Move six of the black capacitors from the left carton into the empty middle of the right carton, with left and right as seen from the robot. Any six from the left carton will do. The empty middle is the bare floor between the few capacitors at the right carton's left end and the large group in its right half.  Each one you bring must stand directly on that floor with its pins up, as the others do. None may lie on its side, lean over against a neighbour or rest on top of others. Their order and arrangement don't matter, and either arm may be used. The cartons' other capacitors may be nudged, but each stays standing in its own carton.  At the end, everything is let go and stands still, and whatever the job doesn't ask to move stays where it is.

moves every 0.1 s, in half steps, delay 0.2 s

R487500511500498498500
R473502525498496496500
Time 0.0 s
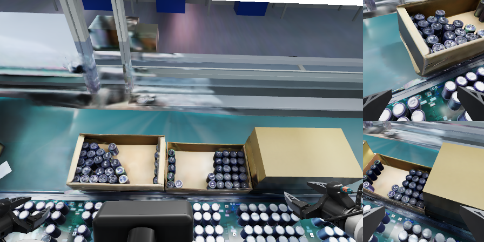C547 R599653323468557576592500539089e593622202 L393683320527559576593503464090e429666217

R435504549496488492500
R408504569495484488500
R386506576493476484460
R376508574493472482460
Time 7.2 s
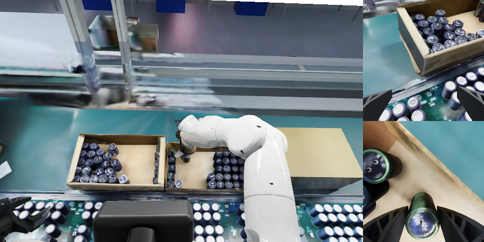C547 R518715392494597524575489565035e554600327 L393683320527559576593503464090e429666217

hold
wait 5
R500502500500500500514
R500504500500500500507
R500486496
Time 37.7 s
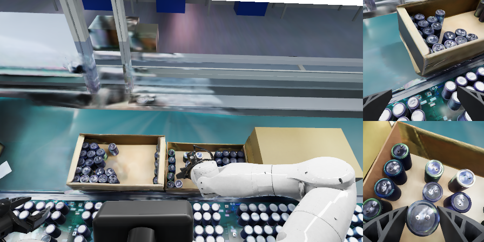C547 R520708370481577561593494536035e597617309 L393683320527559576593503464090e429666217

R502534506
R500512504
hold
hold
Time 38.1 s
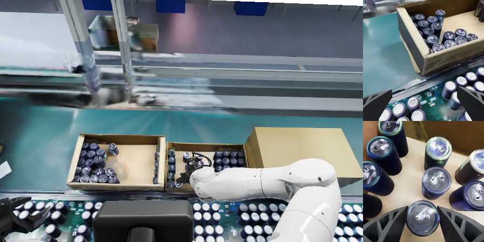C547 R521719372482577561593494536035e593622311 L393683320527559576593503464090e429666217

hold
R498500502500500500514
R498500502500500500507
R498484498
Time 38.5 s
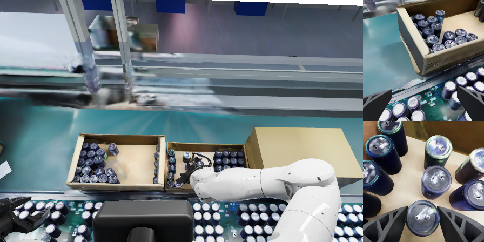C547 R521719372482577561593494536036e593622311 L393683320527559576593503464090e429666217

R500468494
R501426490500498500500
R499396484500496500500
R474376491502492500500
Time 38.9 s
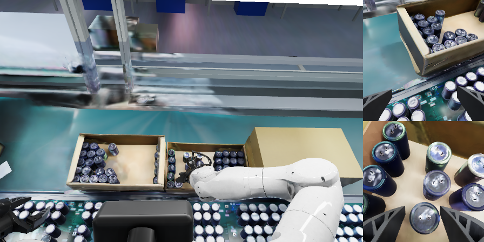C547 R520714370482578560593494536042e594620310 L393683320527559576593503464090e429666217

R454376492502488498500
R420392504504484498500
R395416512502484498500
R375448519502482498500
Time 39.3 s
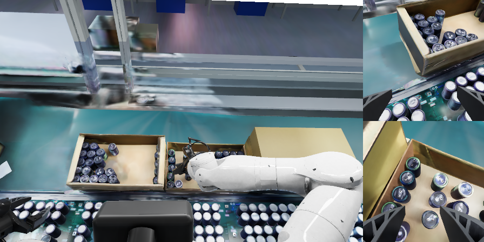C547 R514691368479578559590493542042e596610310 L393683320527559576593503464090e429666217

R368466529502480498500
R368486527500480496500
R366488531502480496500
R364494527500480496500
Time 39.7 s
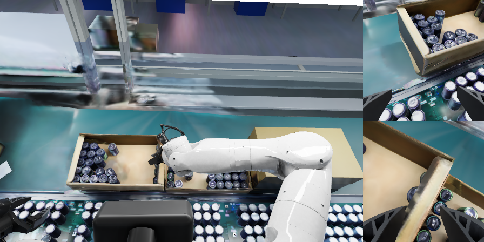C547 R489682373472578556584491554042e580607320 L393683320527559576593503464090e429666217

R366494529500482496500
R366494529500484498500
R366494529500486498500
R376506528500488498500
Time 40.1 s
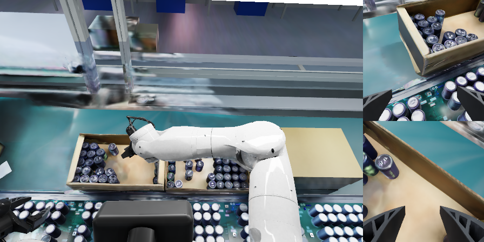C547 R461680379467579552575489565042e556607327 L393683320527559576593503464090e429666217

R384514528500490498500
R429524522
R463528514
R492520508
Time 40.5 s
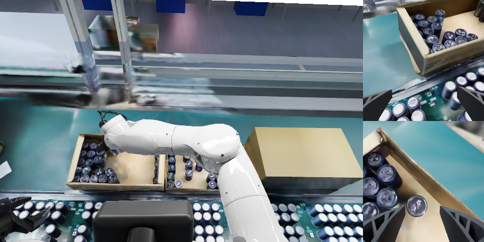C547 R437682384463579549569488571042e533610326 L393683320527559576593503464090e429666217

R498508500
hold
hold
hold
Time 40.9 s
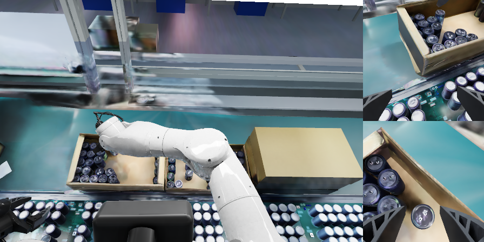C547 R434685386463579549569488571042e527612325 L393683320527559576593503464090e429666217

hold
R502520502
R502538506
R502550508
R500552508
R500536506
R500518502
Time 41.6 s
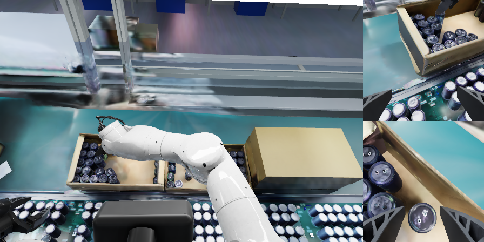C547 R434692387463579549569488571042e525616324 L393683320527559576593503464090e429666217

R500504502502500500480
R500502500500500500480
R500502500500500500489
R502502500500500500488e504510500
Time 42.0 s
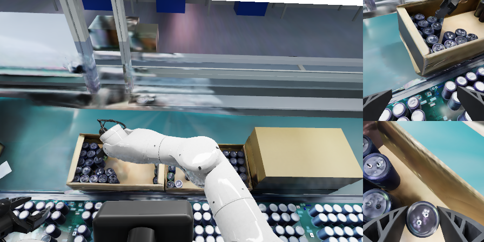C547 R434696388464579549569487571034e524618323 L393683320527559576593503464090e429666217

R502502500500500500488
hold
hold
hold
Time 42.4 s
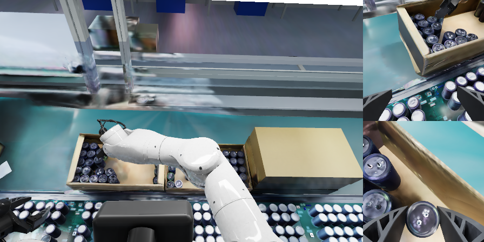C547 R434696388463579550569487571034e524619323 L393683320527559576593503464090e429666217

R502486498
R502470494
R507430490
R513402485
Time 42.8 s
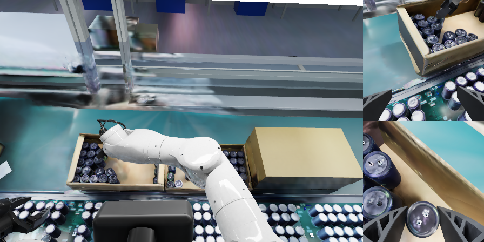C547 R435695387464579549569487571034e526618323 L393683320527559576593503464090e429666217

R547404480502502502490
R579418474502506504490
R610446474500510504490
R620462474502512504490
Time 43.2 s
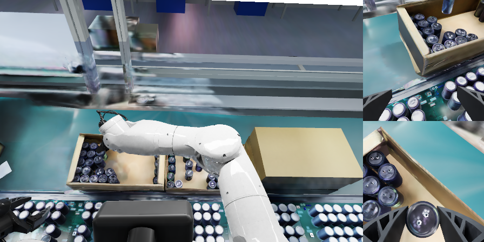C547 R442679382465579550570487570034e537610327 L393683320527559576593503464090e429666217

R628482475502514504490
R627488477502514504490
R629494477500516504490
R629498477500516504490e616510458
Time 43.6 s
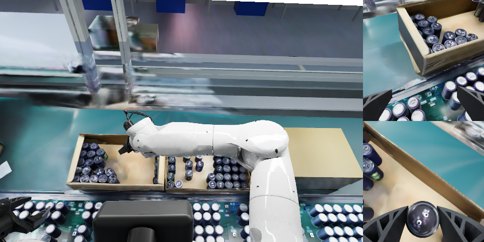C547 R471673376468578553578489562034e566606325 L393683320527559576593503464090e429666217

R629502479502516504490e613512448
R629504479502518504490
R629514481502518502490
R627522485502518504490
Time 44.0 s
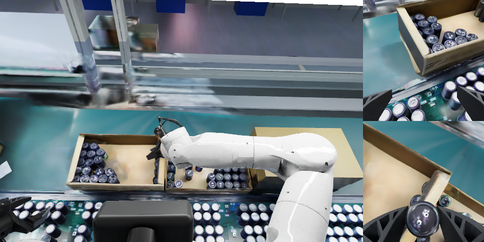C547 R494674371472578556584491554034e586607317 L393683320527559576593503464090e429666217

R621542486500516504490
R619556490500516504490
R598582495500514502490
R580600502500514502490
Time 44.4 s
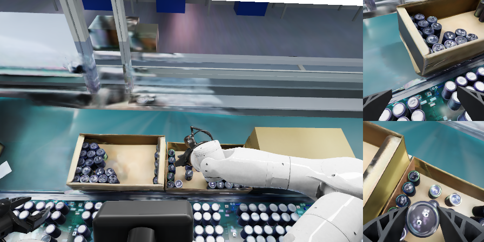C547 R520681368477577559590493544034e603610303 L393683320527559576593503464090e429666217

R546616510498510502490
R525624521500506500490
R505606518
R501586514
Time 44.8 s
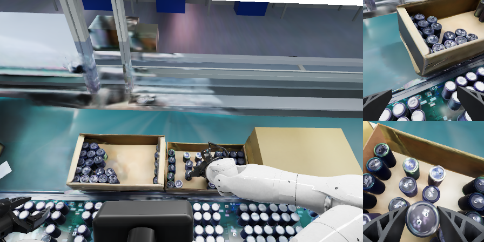C547 R533703370481577561593494536034e607616297 L393683320527559576593503464090e429666217

R497550514
R497530510
R495508510
R496500506
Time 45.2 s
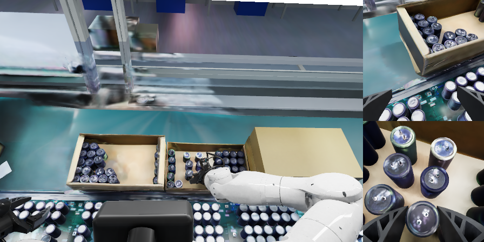C547 R534719371481577561593494536034e602622301 L393683320527559576593503464090e429666217

R498496506
R498494506
R498494506
R498496504
hold
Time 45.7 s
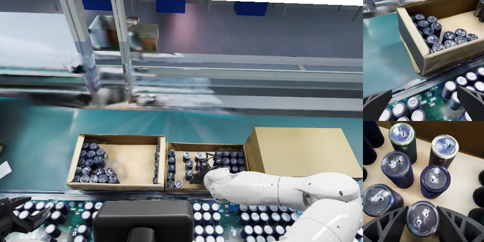C547 R534720372481577561593494536034e602623302 L393683320527559576593503464090e429666217

hold
hold
R500500500500500500514
R500502500500500500507
R500484498
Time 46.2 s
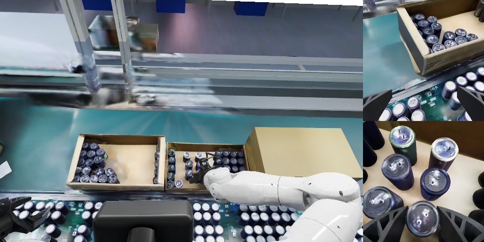C547 R533719372481577561593494536036e602623302 L393683320527559576593503464090e429666217

R500466494
R505426482
R508396468
R512386455
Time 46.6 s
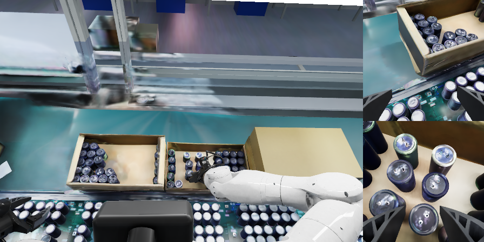C547 R533714371481577561593494536042e604621300 L393683320527559576593503464090e429666217

R517392443
R515426453
R510452470
R507480484
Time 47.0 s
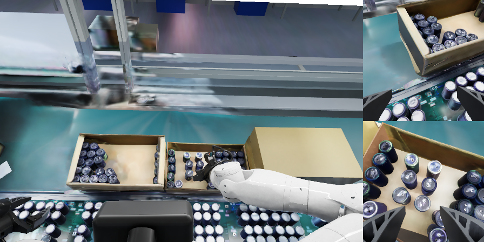C547 R536693362481577561593494536042e612613289 L393683320527559576593503464090e429666217

R504494496
hold
hold
hold
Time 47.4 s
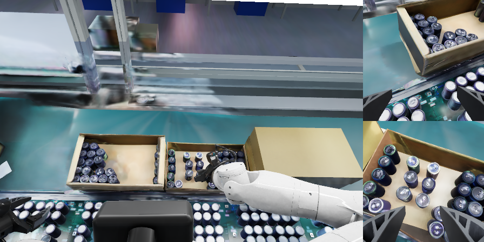C547 R536689359481577561593494536042e614612285 L393683320527559576593503464090e429666217

hold
hold
hold
hold
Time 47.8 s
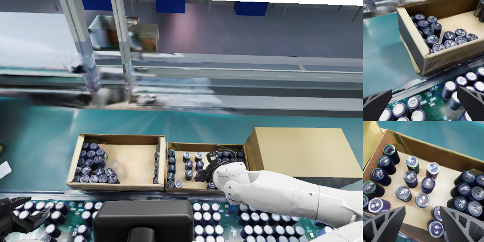C547 R537689359481577561593494536042e614612285 L393683320527559576593503464090e429666217

hold
hold
hold
hold
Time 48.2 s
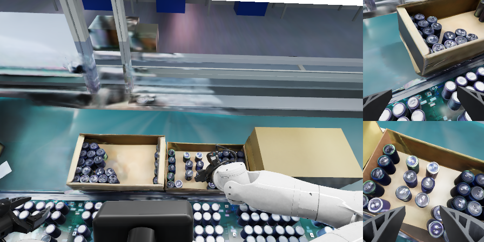C547 R537689359481577561593494536042e614612285 L393683320527559576593503464090e429666217

hold
hold
hold
hold
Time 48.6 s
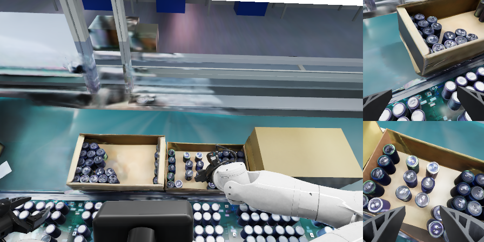C547 R537689359481577561593494536042e614612285 L393683320527559576593503464090e429666217

done
